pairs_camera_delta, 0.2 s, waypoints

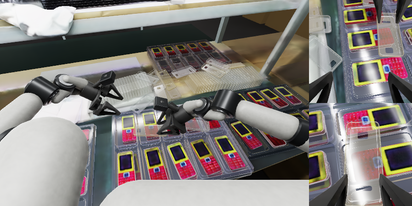R 20 91 566, -69 50 52, 1 -71 70, 43. L -135 8 575, 77 43 47, 2 72 -69, 75. Base. Camera 535, 0 -70 -72

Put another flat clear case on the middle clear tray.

R: position x=-4 y=+2 z=+1 rotation rx=+0.4 ry=-0.8 rz=-0.5 grip=+4 | L: position x=+0 y=+0 z=+0 rotation rx=+0.1 ry=+0.0 rz=+0.0 | base forward=+0 left=+0 turn_left=+0.0
